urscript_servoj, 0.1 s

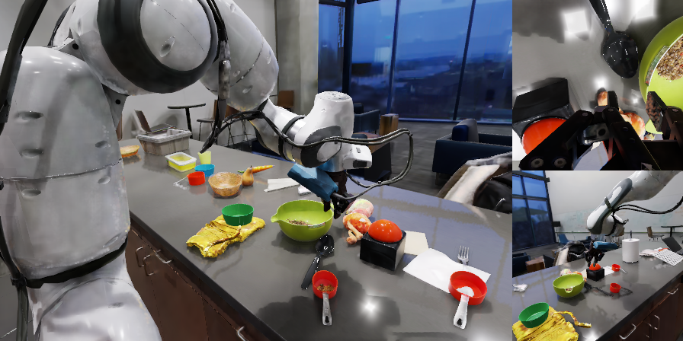R joints -6 4 8 -126 14 146 3, 610 37 159, 27 14 -95, 18 96 20, 35. Camera -34 -334 537, 66 68 -32, 71 -71 -6
servoj([-0.1040, 0.0629, 0.1346, -2.1950, 0.2398, 2.5463, 0.0583])
rq_move(155)

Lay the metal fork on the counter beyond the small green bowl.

servoj([-0.1539, 0.1300, 0.1084, -2.0958, 0.2858, 2.4967, -0.1164])
rq_move(154)
